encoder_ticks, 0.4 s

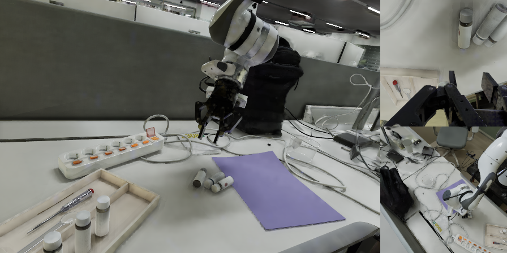R joints -24 34 15 -106 15 112 -149, 528 -14 128, -35 42 -84, -77 -64 0, 40. Camera 75 327 366, 80 -49 -36, -45 -87 18
1775,2430,2220,846,2218,3324,352,40

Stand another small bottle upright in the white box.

1753,2572,2242,971,2136,3306,328,40
